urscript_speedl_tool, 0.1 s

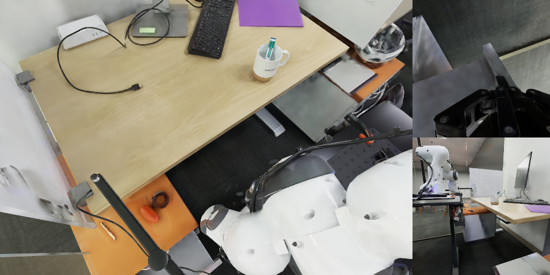R 70 1010 -18, -30 88 -37, 37 -25 -89, 0. Camera 676, 1 89 45, 100 -1 0

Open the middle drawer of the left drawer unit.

speedl(in_tool([0.009, 0.035, 0.006, 0.00, 0.00, 0.00]), a=5)
rq_move(255)
